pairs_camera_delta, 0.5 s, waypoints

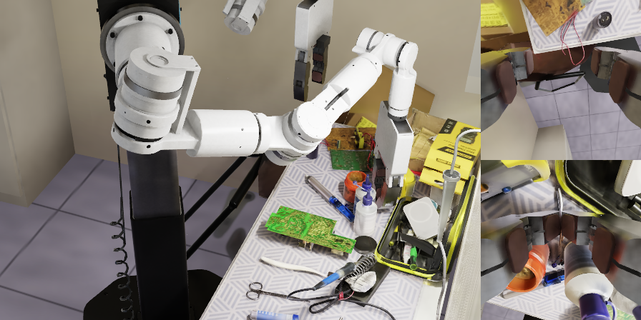R 369 117 2024, -2 80 61, 8 61 -79, 14. L 199 -207 2217, 0 80 59, -53 50 -68, 101. Base. Camera 1310, 0 -80 -60

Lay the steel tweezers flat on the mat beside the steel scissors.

R: position x=-1 y=-9 z=-7 rotation rx=+0.2 ry=+3.9 rz=+0.1 grip=-1 | L: position x=+0 y=+0 z=+0 grip=-1 | base forward=+0 left=+0 turn_left=+0.0
